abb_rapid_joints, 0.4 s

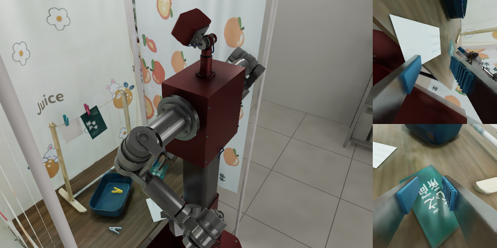R joints 118 -113 113 49 18 -69 84, 339 -98 48, 16 71 -68, 97 -23 0, 36. L joints -31 -93 131 -91 -35 -21 -14, 111 106 66, 72 -44 -54, 39 -40 83, 46. Camera -437 756 1142, 46 -68 -58, -83 -56 0
T_ROB_R: MoveAbsJ [117.8,-112.8,113.3,49.1,18.5,-69.4,84.0], vmax, fine, tool0;
T_ROB_R: g_MoveTo 35.8;
T_ROB_L: MoveAbsJ [-31.3,-92.7,130.8,-90.8,-35.1,-21.3,-14.3], vmax, fine, tool0;
T_ROB_L: g_MoveTo 45.9;

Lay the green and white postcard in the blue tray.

T_ROB_R: g_MoveTo 35.6;
T_ROB_L: MoveAbsJ [-30.9,-101.4,131.0,-71.6,-30.5,-40.6,-29.2], vmax, fine, tool0;
T_ROB_L: g_MoveTo 45.6;
